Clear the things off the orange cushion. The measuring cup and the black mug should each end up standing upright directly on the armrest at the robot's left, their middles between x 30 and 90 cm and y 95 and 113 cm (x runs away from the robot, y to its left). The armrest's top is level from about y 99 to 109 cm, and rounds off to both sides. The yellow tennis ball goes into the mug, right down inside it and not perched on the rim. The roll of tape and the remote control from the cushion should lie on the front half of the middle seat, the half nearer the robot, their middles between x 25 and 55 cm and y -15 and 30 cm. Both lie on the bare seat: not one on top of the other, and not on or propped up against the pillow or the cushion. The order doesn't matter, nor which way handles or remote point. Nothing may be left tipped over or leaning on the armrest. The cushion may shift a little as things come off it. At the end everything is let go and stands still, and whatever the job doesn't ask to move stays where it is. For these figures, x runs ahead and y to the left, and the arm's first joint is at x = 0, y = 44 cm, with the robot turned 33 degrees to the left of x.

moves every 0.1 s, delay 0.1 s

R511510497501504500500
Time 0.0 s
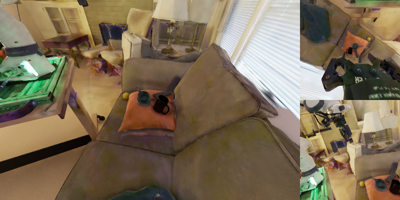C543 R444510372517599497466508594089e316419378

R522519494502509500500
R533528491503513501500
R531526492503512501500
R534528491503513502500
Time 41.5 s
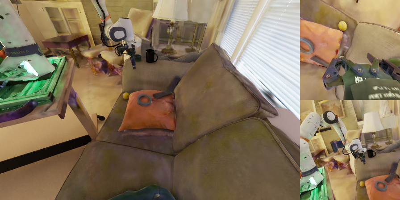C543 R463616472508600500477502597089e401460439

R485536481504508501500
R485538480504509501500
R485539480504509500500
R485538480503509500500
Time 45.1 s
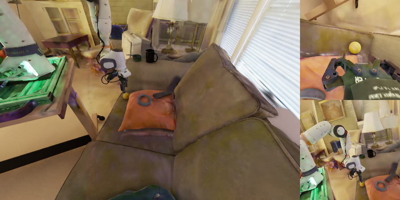C543 R444656445502600500504500600089e416488432

R499498499
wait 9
R499512499500499501500
R499523500
R499531500
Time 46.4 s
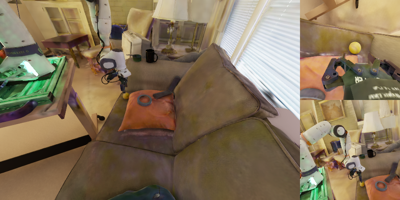C543 R444656444502600499503500600089e416489432

R501536501
R503537502
R504535503501499501500
R505531504
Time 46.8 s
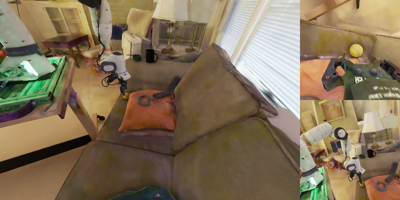C543 R443663443501600499503501600089e416494432

R505527504
R504524504
R504522503
R503521503
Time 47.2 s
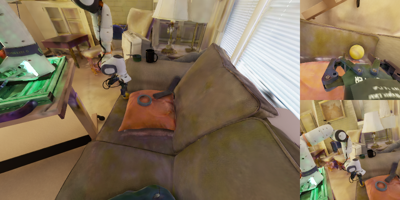C543 R443667444501600499503501600089e416499432

R503521503
R502519502
R502517502
R501514502
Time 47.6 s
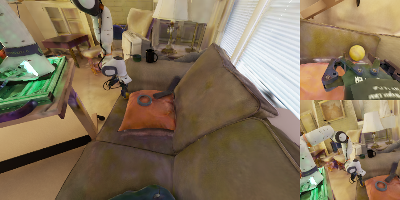C543 R443670444501600499503501600089e416502432

R502512502
R502511502
R501511502501499502460
R501510502501499502460
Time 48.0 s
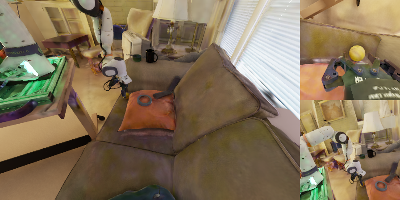C543 R444670444501600500503500600087e416503432

R501508501500499501460
R500504501500499500460
R500502501500500500460
R499501501500500500460
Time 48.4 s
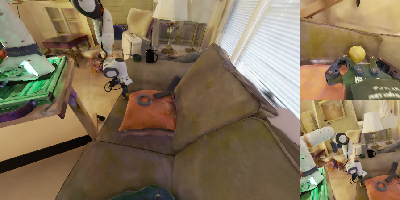C543 R444672444500600500502500600064e416504431

R499501501500500500460
R499501501500500500460
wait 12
R499478501
R499455501
R500432502500495499490
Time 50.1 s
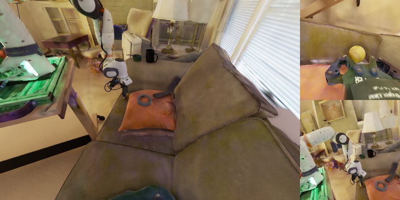C543 R445671445500600500502500600064e416501431

R499414502500491499490
R496426499500492500490
R496423501500491500490
R497422503500488500490
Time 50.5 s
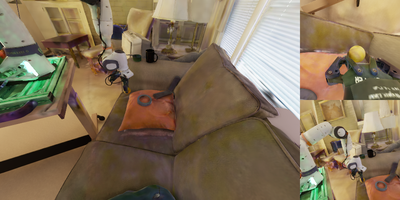C543 R448654448502600502494499600064e416487431

R504420512500486500490
R510418520499485500490
R516420526499485499490
R519423529499485499490
